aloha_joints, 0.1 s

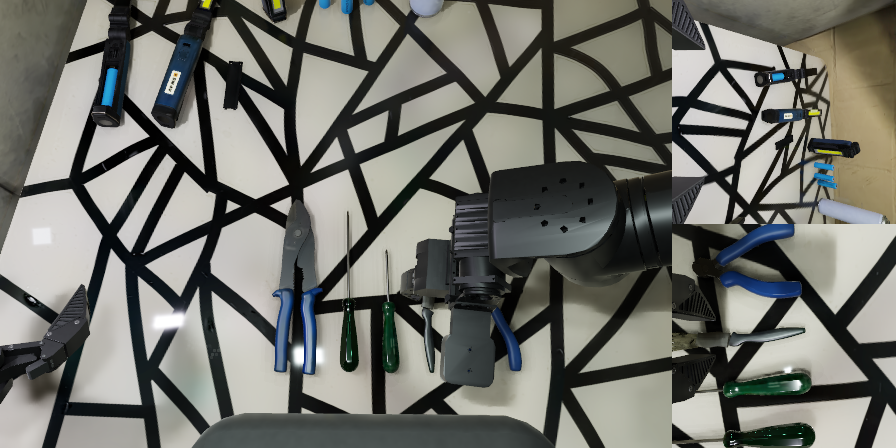R joints -100 -44 133 -131 17 6 60, 261 -119 42, -1 -1 -100, 10 100 -1, 33. L joints 62 9 49 -155 30 36 -31, 270 338 171, 80 -22 -56, -27 -96 -1, 108. Camera 145 2 846, 25 1 -97, 0 -100 -1
[1.075, 0.157, 0.851, -2.710, 0.519, 0.633, -0.549, 1.00, -1.738, -0.776, 2.324, -2.285, 0.288, 0.113, 1.053, 0.31]

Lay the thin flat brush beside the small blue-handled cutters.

[1.075, 0.157, 0.851, -2.710, 0.519, 0.633, -0.549, 1.00, -1.782, -0.800, 2.304, -2.318, 0.262, 0.099, 1.078, 0.31]
